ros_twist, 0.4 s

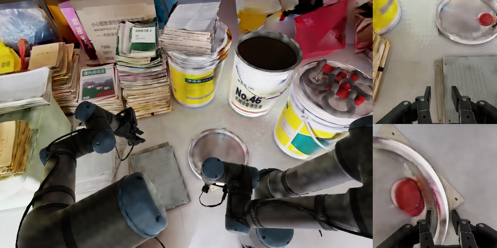R 238 -107 25, 18 -9 -98, -88 44 -20, 38. L 414 201 148, 14 -48 -86, -96 -27 -1, 40. Camera -86 9 1005, 55 -2 -84, -4 -100 -1

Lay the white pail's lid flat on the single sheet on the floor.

right_twist: {linear: {x: 0.000, y: -0.001, z: 0.027}, angular: {x: 0.01, y: 0.00, z: 0.00}}
right_gripper: {position: 0.038}
left_twist: {linear: {x: 0.000, y: 0.000, z: 0.000}, angular: {x: 0.00, y: 0.00, z: 0.00}}
left_gripper: {position: 0.040}
